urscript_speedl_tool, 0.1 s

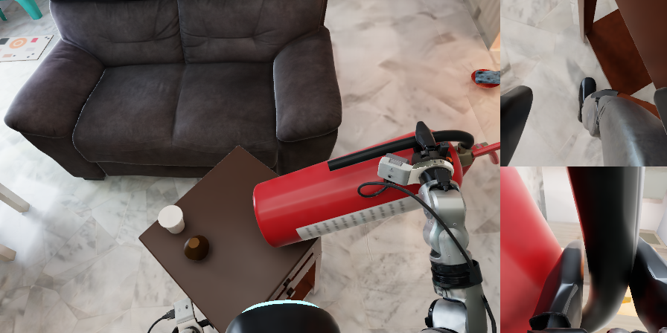R 289 521 422, 9 5 99, -13 -99 6, 25. L -238 1021 175, -10 89 45, 95 -5 29, 89. Camera 1579, -7 82 57, 100 8 0

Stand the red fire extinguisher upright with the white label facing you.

speedl(in_tool([0.094, 0.102, -0.012, -0.11, 0.06, -0.32]), a=5) # right
rq_move(255) # right
speedl(in_tool([0.000, 0.000, 0.000, 0.00, 0.00, 0.00]), a=5) # left
rq_move(2) # left
